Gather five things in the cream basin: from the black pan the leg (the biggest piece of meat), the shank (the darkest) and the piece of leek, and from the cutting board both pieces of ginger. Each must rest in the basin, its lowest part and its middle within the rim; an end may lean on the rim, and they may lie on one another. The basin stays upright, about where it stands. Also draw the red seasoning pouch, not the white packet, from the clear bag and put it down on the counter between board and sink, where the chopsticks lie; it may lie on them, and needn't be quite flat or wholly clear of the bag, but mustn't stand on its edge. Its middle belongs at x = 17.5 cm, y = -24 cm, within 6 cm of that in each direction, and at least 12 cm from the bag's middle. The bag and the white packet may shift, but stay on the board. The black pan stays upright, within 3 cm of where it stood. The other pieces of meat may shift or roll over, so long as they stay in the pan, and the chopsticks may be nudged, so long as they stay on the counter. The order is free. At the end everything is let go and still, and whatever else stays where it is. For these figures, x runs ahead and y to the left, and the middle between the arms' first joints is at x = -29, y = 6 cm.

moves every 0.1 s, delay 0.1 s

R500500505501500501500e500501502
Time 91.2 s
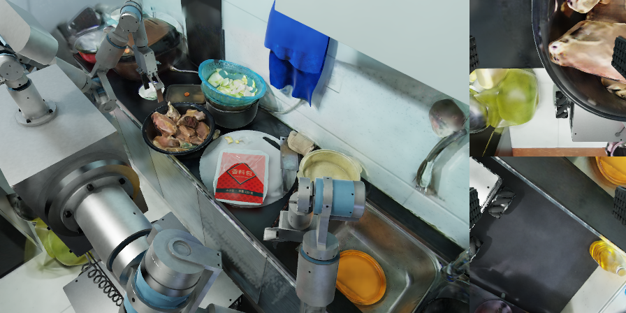C551 R543702338513598516598490480092e540677282 L421711503500600501565501424092e377681487

R498501516502498503500e499502508
R496501533505496505500e498504516
R493500550508495507500e497505524
R491500565509495509500e496506532
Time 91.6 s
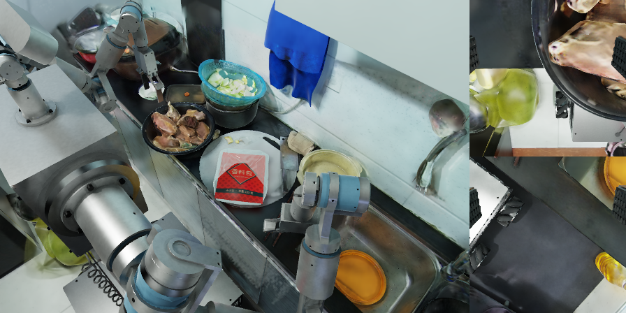C551 R541702348508597522599496484092e540678287 L421711503500600501565501424092e377681487

R490500577510493510500e494505539
R487500585511492510500e491505544
R484501591511493510500e487504547
R481504595510493509500e485501550
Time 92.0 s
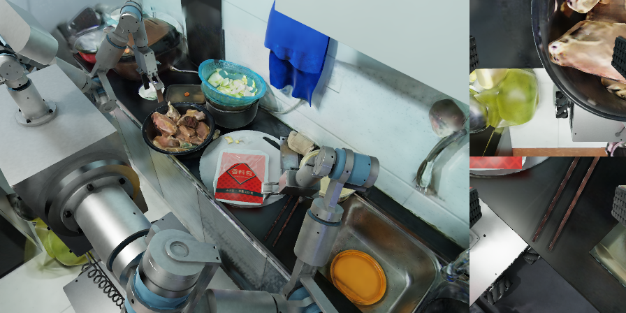C551 R537702382491592538599512495092e537679303 L421711503500600501565501424092e377681487

R477508596509492507500e481499552
R473512595508492505500e478497552
R469518591506492503500e475494551
R466523585504492500500e473491549
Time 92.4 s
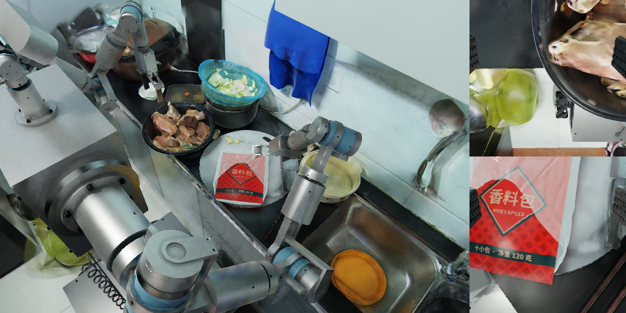C551 R528705423479585548598520508092e529679325 L421711503500600501565501424092e377681487

R463527578503492498500e471489546
R461530569502492496500e470488542
R461531558500492494500e469488538
R464531548500492492500e470488533
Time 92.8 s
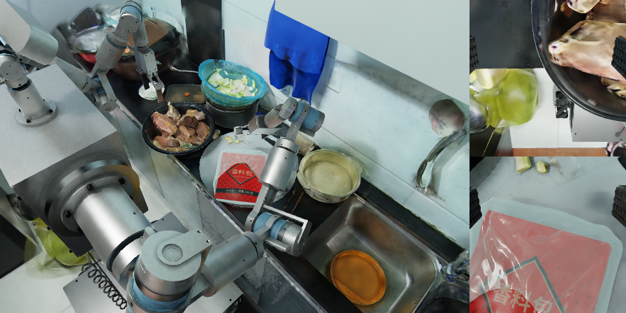C551 R514717455477584549597515520092e517675343 L421711503500600501565501424092e377681487

R467529539500492492500e473489527
R472527529500493493500e476490522
R478522521499494493500e479492516
R483517514499496495500e484493512
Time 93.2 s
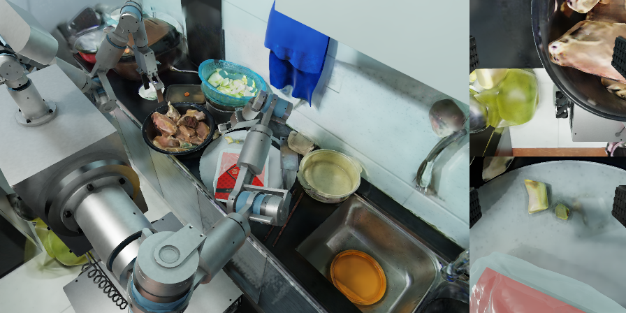C551 R501728471481586547595504531092e506670354 L421711503500600501565501424092e377681487

R490510507500498497500e491497506
R496505501e497500502
R499503499
R499503498
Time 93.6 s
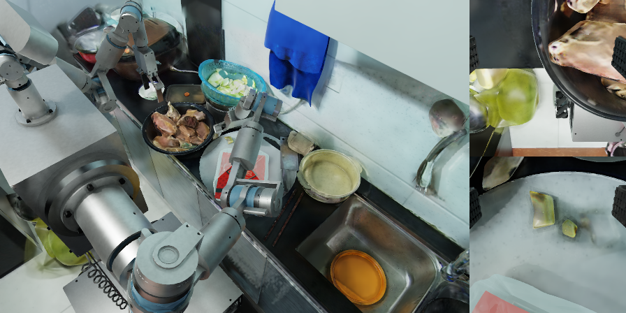C551 R498730474484587547594499533092e503669357 L421711503500600501565501424092e377681487

R499503498
R499503498
R499502498
R500502499
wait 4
R498509502499499500500e497497503
R496528504498497500500e492495507
R495531504498497500500e491496507
R497515502e495498503
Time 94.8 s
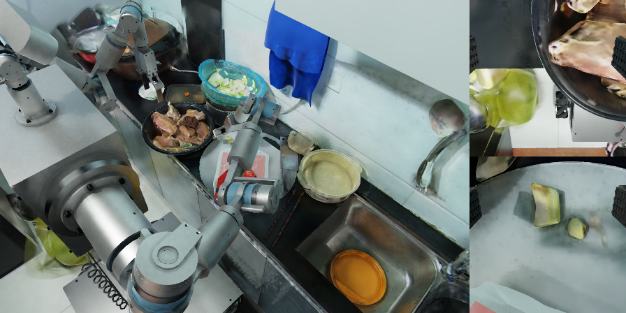C551 R497739475483588544593500536092e501668358 L421711503500600501565501424092e377681487

R499502501
hold
hold
hold
R500501500500500500460
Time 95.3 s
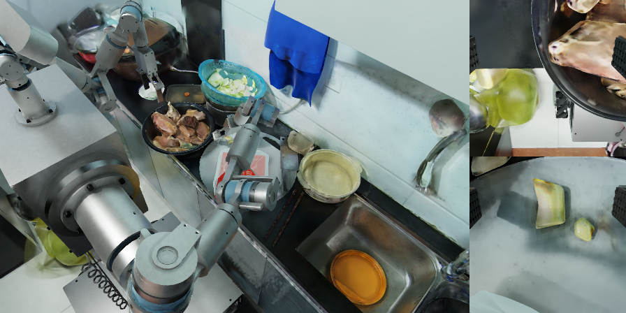C551 R497741475482588544593501537092e500667359 L421711503500600501565501424092e377681487

R500502499500500500460
R500503499500500500460
R501503500500500500478
R500502500500500500494
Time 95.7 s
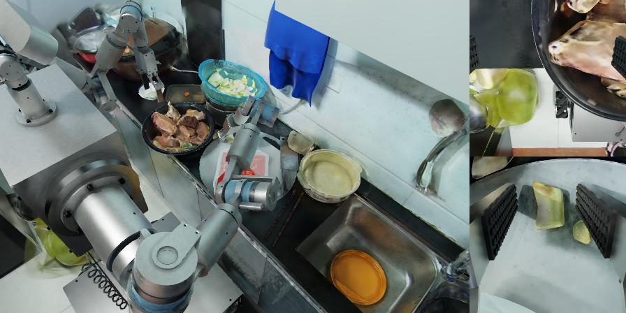C551 R497741475482588544593500537043e500667359 L421711503500600501565501424092e377681487

R500502499
R501503499
R500503500
R500502500
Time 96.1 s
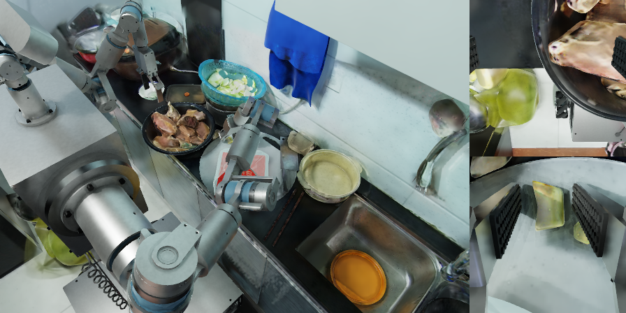C551 R497741475482588544593500537040e500667359 L421711503500600501565501424092e377681487

R500502499
R501503499
R500503499
R500500500
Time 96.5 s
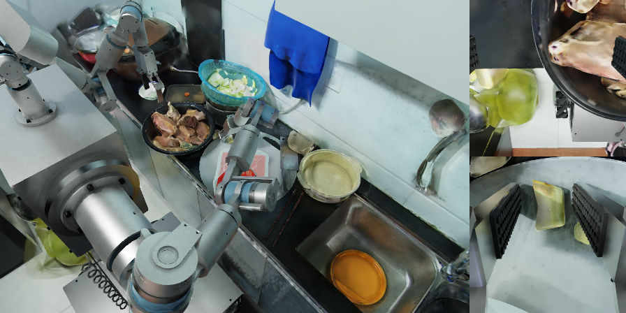C551 R496742475482588545593500537040e500668358 L421711503500600501565501424092e377681487

hold
R500500500
R500499499
R500498499
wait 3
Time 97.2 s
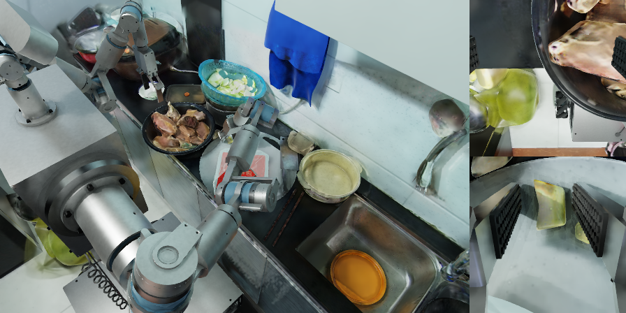C551 R496741475482588545593500537040e500668358 L421711503500600501565501424092e377681487

hold
R500499500
R500499500500500500495
R500499500500500500495
R500500500500500500492
R500500500500500500492
R500500499500500500492
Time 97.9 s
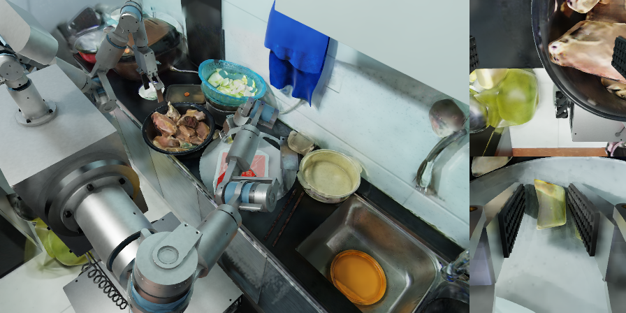C551 R496741475482588545593500537031e500668358 L421711503500600501565501424092e377681487

R500499500500500500492
R500500500500500500492
R500500500500500500492
R499500500500500500492
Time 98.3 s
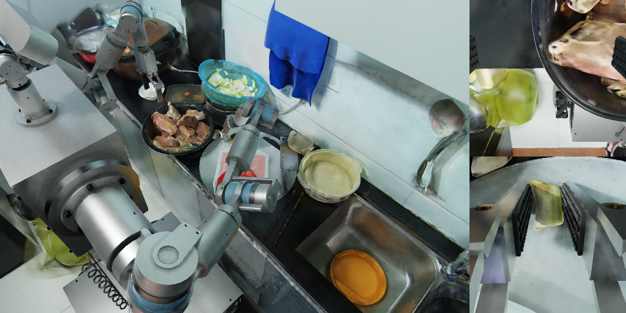C551 R496741475482588545593500537023e500668358 L421711503500600501565501424092e377681487

R500500500500500500495
R500500500500500500495
R500492500500500500506
R500484500
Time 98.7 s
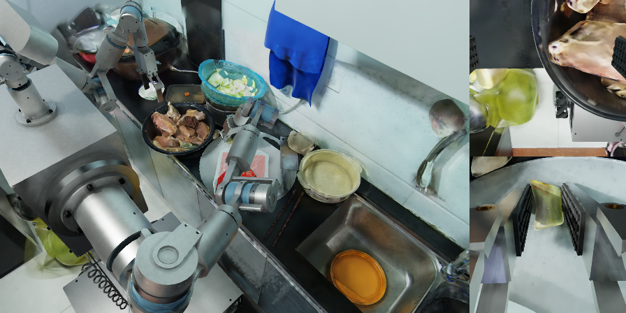C551 R496741475482588544593500537023e500668358 L421711503500600501565501424092e377681487

R500472498
R501462496
R502460492
R503461489
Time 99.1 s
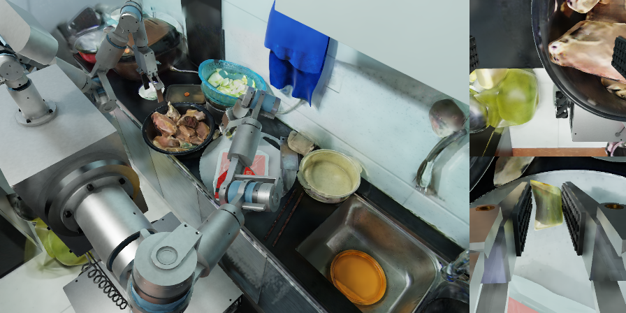C551 R496729473482588544593500537023e502666358 L421711503500600501565501424092e377681487

R503470491
R502479494e500500500
R501490497e497501500
R500497499
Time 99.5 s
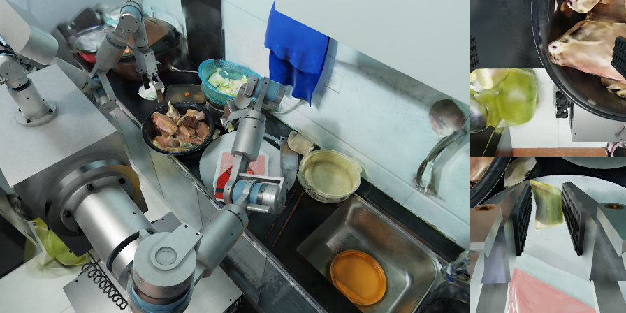C551 R498717470483588545593500536023e505665358 L421711503500600501565501424092e377681487

hold
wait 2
R519501497501502500500e507504494
R569503486503508499500e524511480
R628506466505515497500e542518462
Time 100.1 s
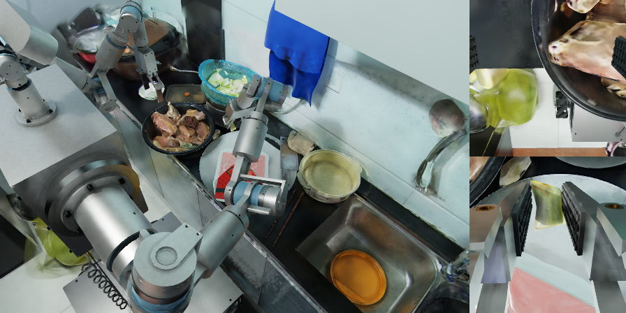C551 R504717469484587546594499534023e507666355 L421711503500600501565501424092e377681487

R667508441505521495500e550521447
R604506458503514497500e530512466
R598504447502513495500e526511463
R618501427502515493500e530511454
